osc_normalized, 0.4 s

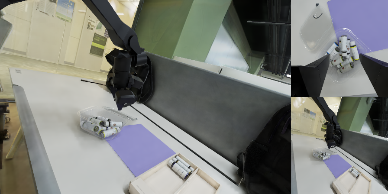R 486 93 137, 29 8 -95, -29 -94 -17, 61. Camera 131 -315 329, 76 61 -24, 65 -68 34

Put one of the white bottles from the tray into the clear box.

[0.008, 0.002, -0.014, -0.002, 0.004, 0.000, -0.41]
